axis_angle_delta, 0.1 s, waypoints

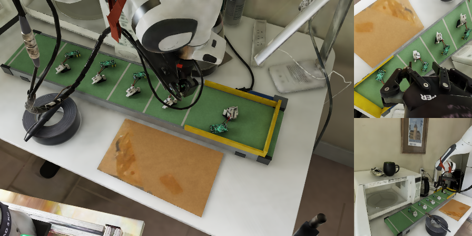R 467 -281 124, 2 19 -98, 71 69 15, 66. Camera -52 -413 818, 51 12 -85, 23 -97 0

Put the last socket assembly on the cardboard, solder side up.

position: -0.5 -6.3 -0.5; rotation: -0.21 0.24 0.95 1.7; gripper: 6.6
